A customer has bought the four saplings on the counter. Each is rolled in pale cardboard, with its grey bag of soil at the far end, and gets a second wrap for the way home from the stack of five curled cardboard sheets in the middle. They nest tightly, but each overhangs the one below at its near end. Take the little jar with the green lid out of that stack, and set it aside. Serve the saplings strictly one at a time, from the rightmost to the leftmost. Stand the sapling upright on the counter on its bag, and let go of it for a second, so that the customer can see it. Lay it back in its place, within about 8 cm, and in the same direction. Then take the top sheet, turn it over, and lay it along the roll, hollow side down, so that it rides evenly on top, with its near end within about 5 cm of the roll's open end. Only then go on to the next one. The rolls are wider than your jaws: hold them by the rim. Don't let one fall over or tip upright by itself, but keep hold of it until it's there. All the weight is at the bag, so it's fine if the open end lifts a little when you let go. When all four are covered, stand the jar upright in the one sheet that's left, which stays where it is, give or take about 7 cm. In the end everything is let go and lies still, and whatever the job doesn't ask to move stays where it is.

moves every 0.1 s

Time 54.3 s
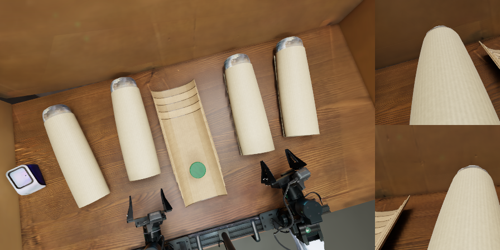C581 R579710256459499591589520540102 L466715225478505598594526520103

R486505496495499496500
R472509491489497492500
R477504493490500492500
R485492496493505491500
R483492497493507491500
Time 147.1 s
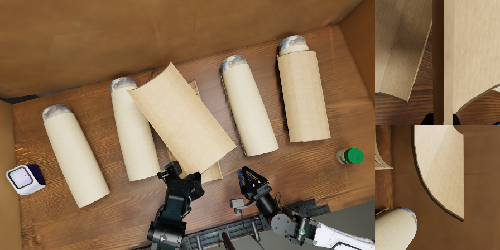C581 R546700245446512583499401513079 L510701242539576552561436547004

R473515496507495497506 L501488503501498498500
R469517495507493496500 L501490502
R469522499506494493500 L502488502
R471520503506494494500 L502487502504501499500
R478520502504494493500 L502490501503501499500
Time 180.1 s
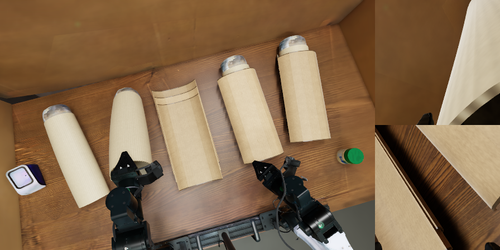C581 R565718247457571555563568462057 L455683258475547585512588455008

R472504489497473492494 L499513512507503502493
R472504487498472492493 L501513508505503501493
R471503487499471493500 L501516506504503501493
R471503485499471494494 L502519502504503501493
R472503485499471495500 L503525499505503501493
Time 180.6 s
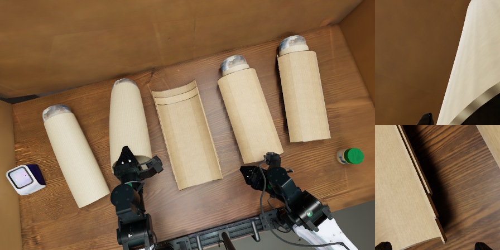C581 R555721243451580535580557481046 L454689262474538589510592463008

R473504484499471495494 L505531492506503502493
R473505483498471496500 L507536485507503502493
R473505483499472497494 L509540479509503503493
R475506483499473498500 L510543477509502503493
R481503486499479500500 L509534482505502502493
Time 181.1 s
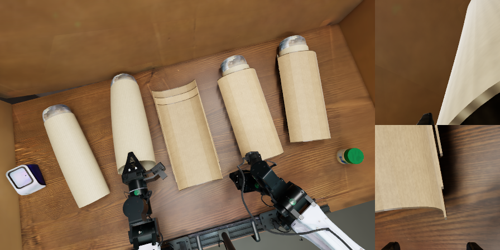C581 R546726239450585515586550505038 L455702258473521594506598480007

R484510488499482501500 L509534483505502502493
R484518488499483501500 L509539482507502503493
R487517490500486501500 L507532486504502502493
R494529489499489500500 L506530490503501502493
R498540489498492499500 L506531491503501502493
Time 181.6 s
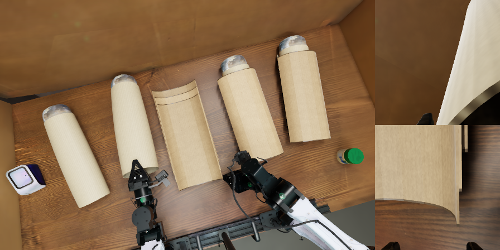C581 R541731238447584509584551519038 L456713252472508596503600492007

R500544488497493498500 L506533491503501502493
R502532487496494498500 L506523494500502502539
R502517489497496499500 L505516497497502501539
R501508491498496500500 L505525497491502499524
R501508491498497500500 L505535498487502498500
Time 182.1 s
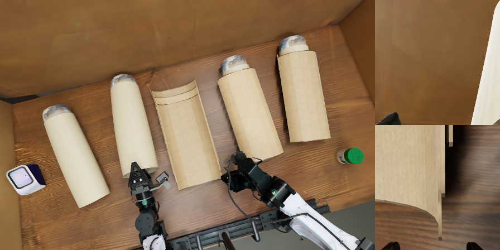C581 R541739237448585506584550521038 L457710251472494596499600506045

R501508491498497500500 L505535498487502498500
R502508491498497500500 L505536498487502498500
R501506493 L506547494480502495500
R500503496 L506555490475502494500
R500501498 L506546486477501494500
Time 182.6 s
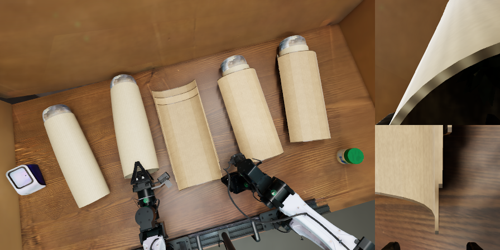C581 R541741235448585504584550522038 L457723250473516595504599485045

L506539485480501494500
L505535487483501495500
L505529489487501496500
L504525490490501496500
L504525490491500497500
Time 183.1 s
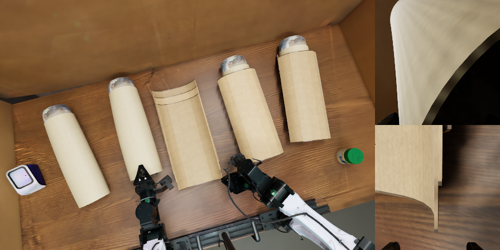C581 R541741235448585503584550522038 L458734246474535590508594466045

L505528488491500497500
L505534486489500496500
L504529487490500496500
L503521490493500497500
L503508491497500498506
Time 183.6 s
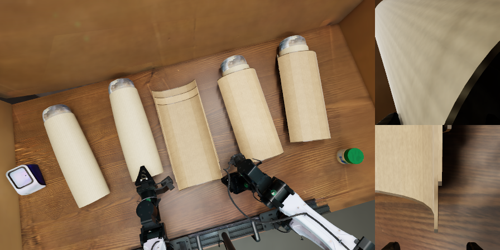C581 R541741235448585503584550522038 L459739244475540588509592461047

L503500491499500499506
L506498481496500498500
L508500471493500497500
L509497469494500497500
L508496473496500498500
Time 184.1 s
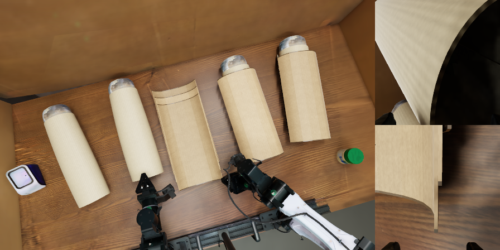C581 R541741235448585503584550522038 L461735236476545586510589456051

L507499477497500498500
L506500482497500498500
L505501485498500498500
L505501488498499498500
L504500490
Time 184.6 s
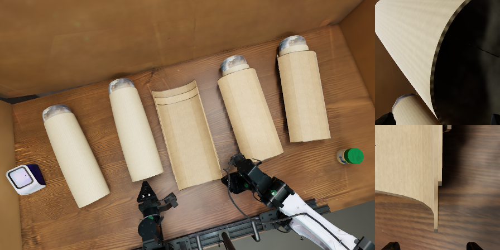C581 R541741235448585503584550522038 L464732229476546586510589455051

L503500491
L501498492
L501497492
L501496494
L501495497
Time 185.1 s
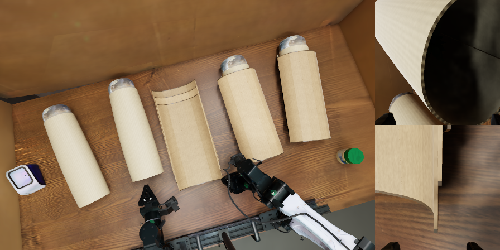C581 R541741235448585503584550522038 L465732226476547585510588454051

L500496499
L500497500
L500497500
L500497500
hold
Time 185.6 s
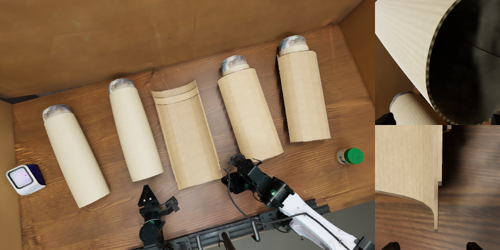C581 R541741235448585503584550522038 L465731226476547585511588455051

hold
hold
hold
R494508501500500500495
R488517502500500500495
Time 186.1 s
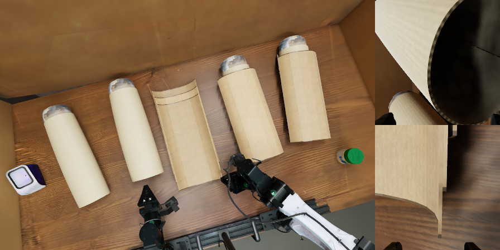C581 R539741236446584505582551524034 L465731226476547585512588455051

R486526501
R488532499497501496500
R487531499497502497500
R487531500498502497500
R494523499498503496494
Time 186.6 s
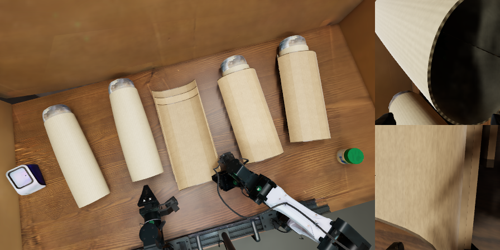C581 R532751236445584503582552525032 L465731226476547585512588455051

R500515499498503496494
R502507500498503497488
R502505501499502498488
R502505500499501498488
R502505500499501498490
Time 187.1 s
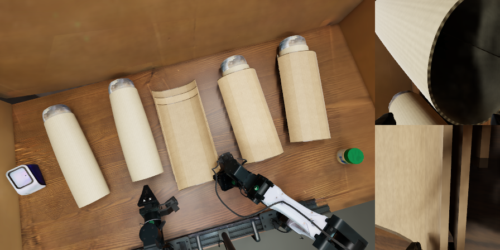C581 R532753236447584503583551523011 L465731226476547585512588455051

R501505500499501498492
R501503500499501498495
hold
hold
hold
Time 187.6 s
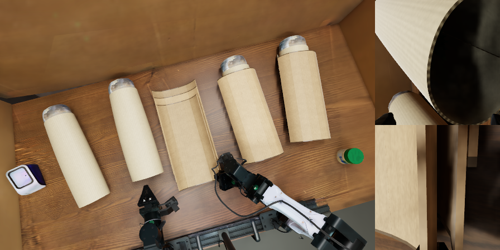C581 R532754236448585503583551522004 L465731226476547585512588455051

R500485501500500500504
R500470501
R497468502
R494458505502502505500 L501479500500501500506
R493450507502503506500 L501458501500501500506
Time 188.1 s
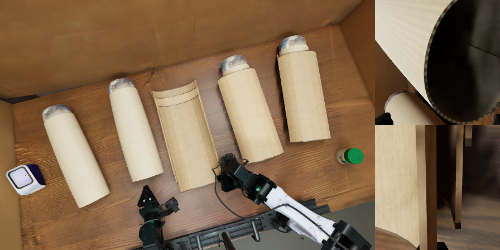C581 R535748235453588501586546520004 L465729225477550583513587452055

R492436512503506509500 L509444506506503501508
R490428517504508511500 L517447508510504502505
R491430519504510513500 L527469507510505501508
R493433521504512513500 L530480506511504501506
R495441518503512512500 L527485506512503501500
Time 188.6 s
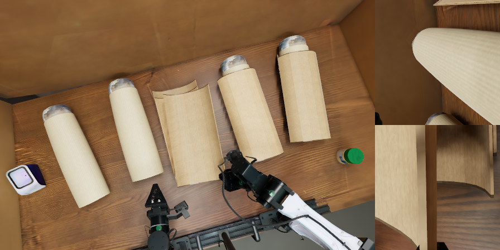C581 R534728239448585507585551511004 L477712229488538592504592462067

R496442517503512512500 L527489505512501500506
R498442517503512512500 L528497505511501500506
R499440518503512512500 L530504505509502500500
R499439518504513512500 L528509505508501501506
R499439517504513512500 L529511506507502502506
